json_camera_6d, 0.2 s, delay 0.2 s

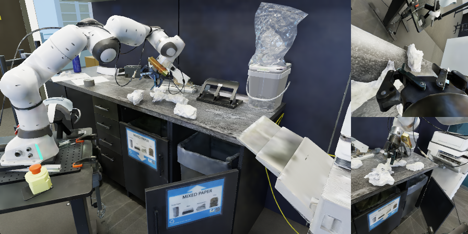R -185 -196 1427, -63 70 34, -75 -66 -2, 88. Camera 493, 0 -92 -39
{"arm": {"position": [-0.185, -0.196, 1.427], "rotation": [-0.212, 0.266, -0.940, -0.747, -0.664, -0.019], "gripper": 0.088}}

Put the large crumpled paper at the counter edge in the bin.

{"arm": {"position": [-0.183, -0.197, 1.433], "rotation": [-0.220, 0.274, -0.936, -0.751, -0.660, -0.017], "gripper": 0.088}}
